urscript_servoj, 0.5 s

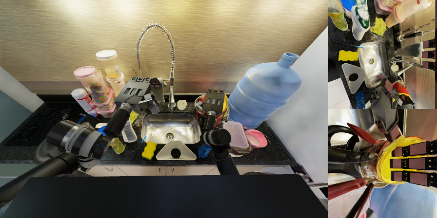R joints 116 -99 -109 -89 -83 41 53, 653 -320 165, 87 35 -36, 39 -92 3, 23, tips -22 93 160, -34 116 146, -39 134 120, -37 153 94. L joints 34 99 125 120 14 -85 150, 496 54 330, 30 -91 -28, -86 -39 32, 117, tips -33 -92 164, 54 -218 212, 49 -244 186, 46 -262 153. Torso joints 12. Base. Camera 110 2 724, 67 -1 -74, -1 -100 0
servoj([2.0194, -1.7318, -1.9042, -1.5591, -1.4498, 0.7203, 0.9302]) # right
rq_move(205) # right
set_thumb([-0.022, 0.093, 0.160]) # right
set_index([-0.034, 0.116, 0.146]) # right
set_middle([-0.039, 0.134, 0.120]) # right
set_ring([-0.037, 0.153, 0.094]) # right
servoj([0.5991, 1.7338, 2.1861, 2.0931, 0.2458, -1.4916, 2.6266]) # left
rq_move(10) # left
set_thumb([-0.033, -0.092, 0.164]) # left
set_index([0.054, -0.218, 0.212]) # left
set_middle([0.049, -0.244, 0.186]) # left
set_ring([0.046, -0.262, 0.153]) # left
set_torso([0.012])
set_base([0.000, 0.000, 0.0000])

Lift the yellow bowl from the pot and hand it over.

servoj([2.0298, -1.7134, -1.9205, -1.5624, -1.4253, 0.7388, 0.9239]) # right
rq_move(204) # right
set_index([-0.034, 0.117, 0.147]) # right
set_middle([-0.040, 0.136, 0.122]) # right
set_ring([-0.037, 0.155, 0.096]) # right
set_base([0.000, 0.000, -0.0001])
